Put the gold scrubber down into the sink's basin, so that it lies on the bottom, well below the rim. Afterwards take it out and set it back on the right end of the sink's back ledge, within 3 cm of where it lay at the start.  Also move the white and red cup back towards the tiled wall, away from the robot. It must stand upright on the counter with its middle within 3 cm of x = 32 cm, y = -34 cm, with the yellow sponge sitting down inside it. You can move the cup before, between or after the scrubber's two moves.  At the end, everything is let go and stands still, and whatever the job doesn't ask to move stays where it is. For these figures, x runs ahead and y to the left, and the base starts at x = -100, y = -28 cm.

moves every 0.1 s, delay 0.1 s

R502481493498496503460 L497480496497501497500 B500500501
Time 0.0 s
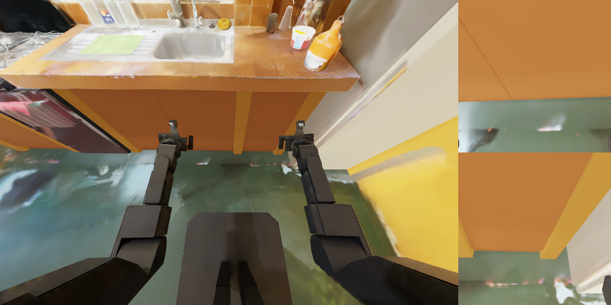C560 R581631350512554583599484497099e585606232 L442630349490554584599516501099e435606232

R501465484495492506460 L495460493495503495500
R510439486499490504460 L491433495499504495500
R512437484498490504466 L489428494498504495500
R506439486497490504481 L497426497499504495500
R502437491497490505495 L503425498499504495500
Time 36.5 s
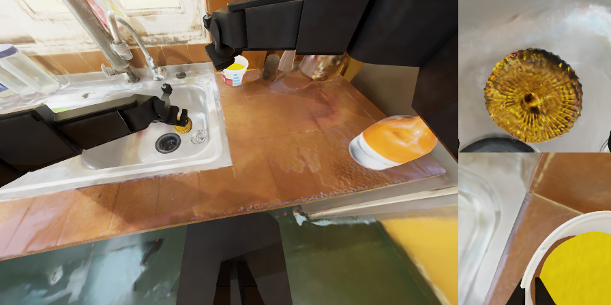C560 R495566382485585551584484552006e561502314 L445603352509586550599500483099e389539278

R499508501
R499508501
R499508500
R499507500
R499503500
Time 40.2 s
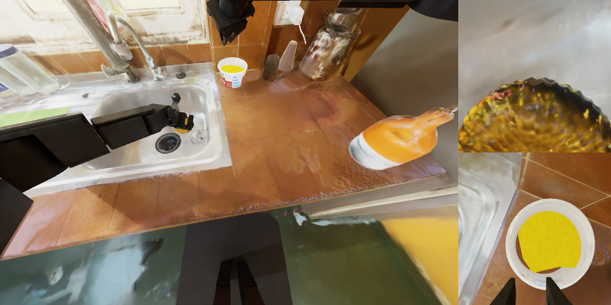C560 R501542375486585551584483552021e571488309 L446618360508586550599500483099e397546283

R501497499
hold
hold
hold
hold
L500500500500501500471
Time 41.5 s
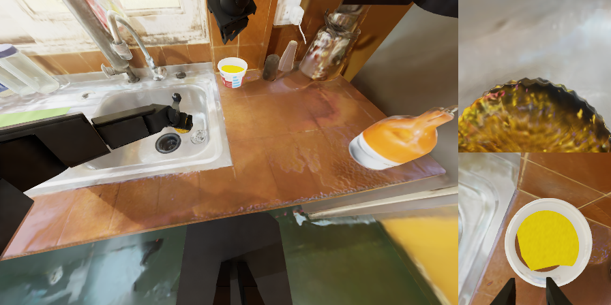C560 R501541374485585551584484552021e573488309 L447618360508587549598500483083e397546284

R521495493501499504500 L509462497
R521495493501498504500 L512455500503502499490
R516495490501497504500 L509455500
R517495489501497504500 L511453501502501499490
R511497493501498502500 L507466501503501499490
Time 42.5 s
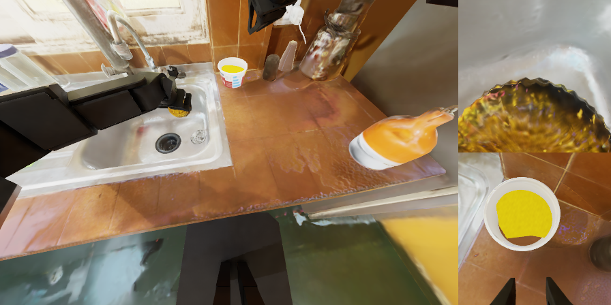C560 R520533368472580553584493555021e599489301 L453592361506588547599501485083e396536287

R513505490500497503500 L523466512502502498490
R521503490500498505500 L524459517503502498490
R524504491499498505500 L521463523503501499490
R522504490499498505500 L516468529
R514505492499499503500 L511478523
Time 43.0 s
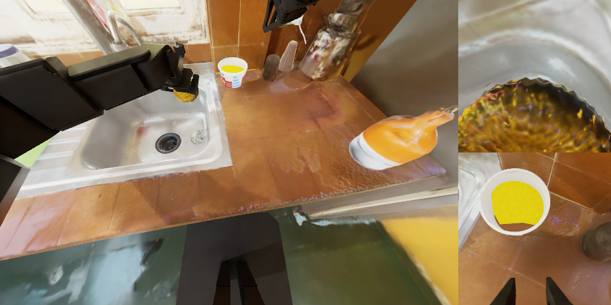C560 R529531364464576554581497558021e609492295 L462578368508587548598501482083e402530294

R505507495 L509483526
R497509497e501509503 L509486530
R496508498e499509503 L510487537e525498516
R497509499 L509489537e526499515
R497508499 L506492538501498498490
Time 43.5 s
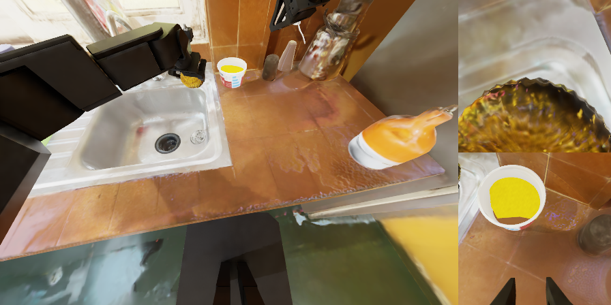C560 R532530362462575554581499558021e614494293 L468573381509587548598501480083e412527301

R497508500 L504494534
R497507499 L501490525501497498490
R499504500 L501494520501498498490
L502500517
L503501516
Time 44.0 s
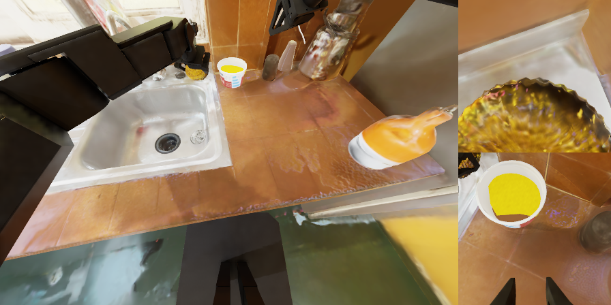C560 R532532362462576553581500558021e614495293 L470574394508587549598502481083e422527306

L504500513
L502497509
L501497505
L501498503
L503501502
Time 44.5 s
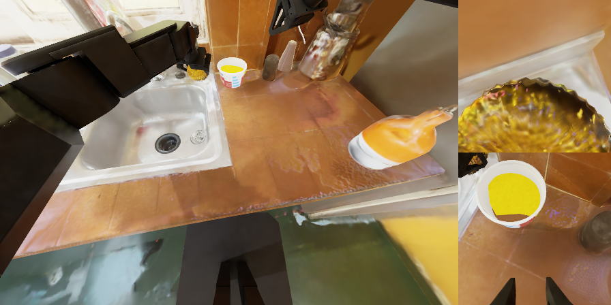C560 R532532362462576553581500558021e614495293 L470577398508587549598501482083e426527308

L504503502
L505504501
L504505500
L503503500
L503500500
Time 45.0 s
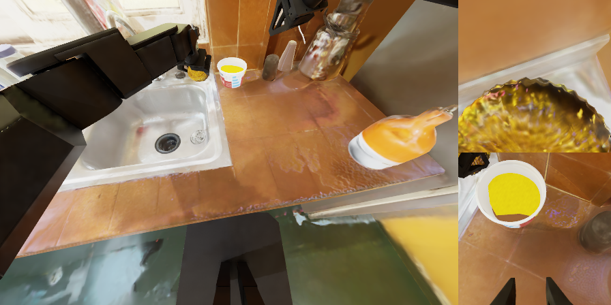C560 R532532362462576553581500558021e614495293 L470578399508586550598501482083e427528308

L503500500
L503499500
L503499499
L504499499
L503499499
L503499500
L502499500
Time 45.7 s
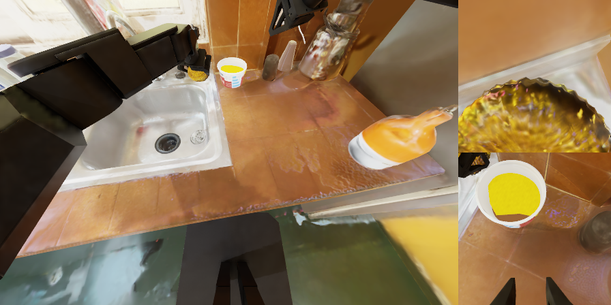C560 R532532362462576553581500558021e614495293 L470578399508586550598501482083e427528308

L502499500
hold
hold
hold
L501500500500500500519
L501500500500500500519
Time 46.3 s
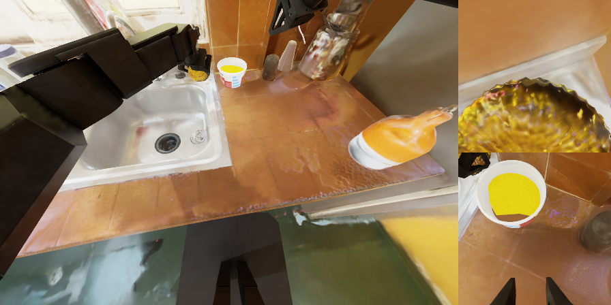C560 R532532362462576553581500558021e614495293 L470578399509586550598500482085e427528308

L500500500500500500513
hold
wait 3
L494485492
L489470484
L493456476
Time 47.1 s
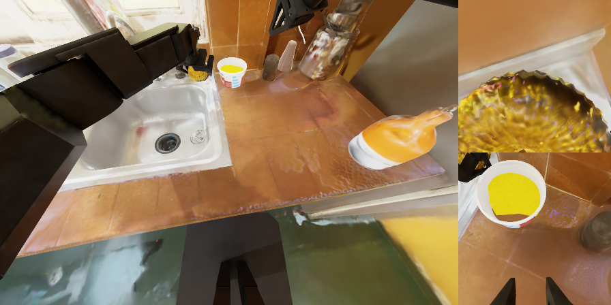C560 R532532362462576553581500558021e614495293 L471578398508587548599500483099e427528308

L493448474503501500500
L502449470503502500500
L507454468503503500500
L506460470503503500500
L502463474503502501500
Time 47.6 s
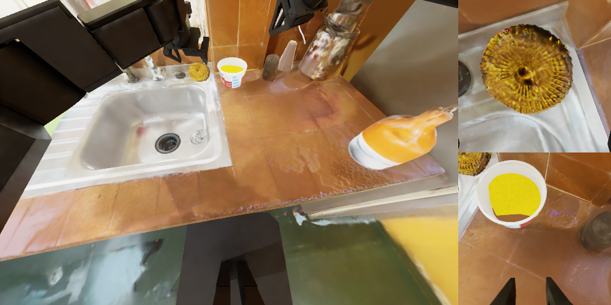C560 R532532362462576553581500558021e614495293 L470558382509588547599499484099e415520304

L499475485503502501500
L498487495503502501500
L494495499
L493496499
L493497499
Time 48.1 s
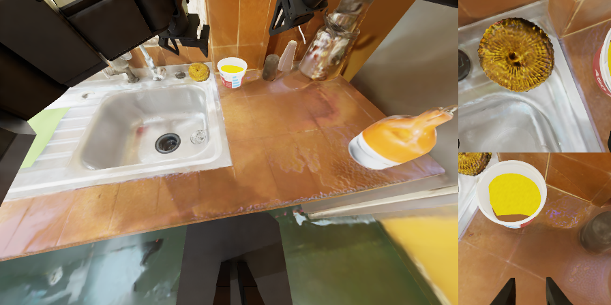C560 R532532362462576553581500558021e614495293 L472551377510587548598499481099e412517302

L493497499
L495498499
L498498500
hold
L499498501
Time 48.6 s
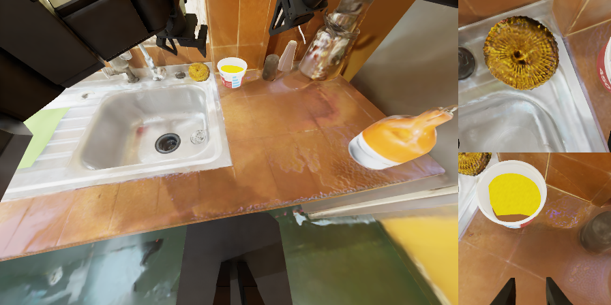C560 R532532362462576553581500558021e614495293 L470551377510587548598499482099e411517301

L499498500
hold
hold
hold
hold
hold
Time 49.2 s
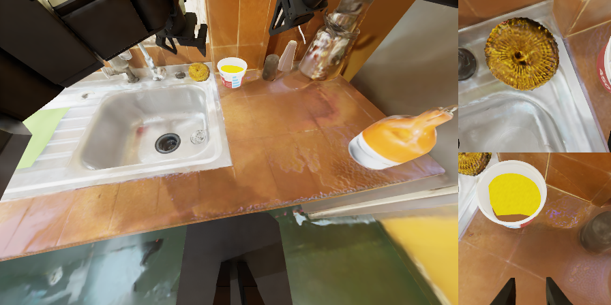C560 R532532362462576553581500558021e614495293 L470551377509587549598500482099e411517301

hold
hold
hold
hold
hold
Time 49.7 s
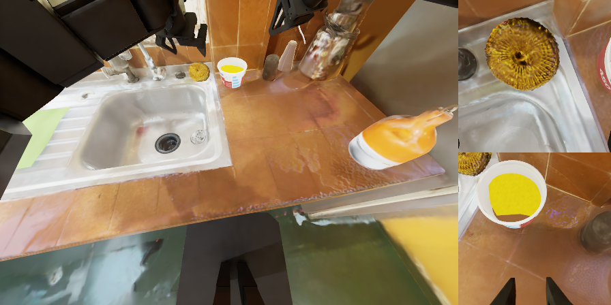C560 R532532362462576553581500558021e614495293 L470551377509587549598500482099e411517301

hold
hold
hold
hold
hold
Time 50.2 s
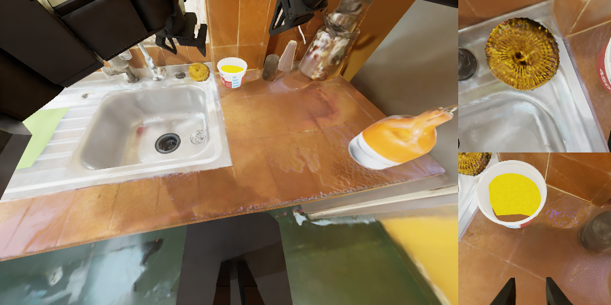C560 R532532362462576553581500558021e614495293 L470551377509587549598500482099e411517301

done
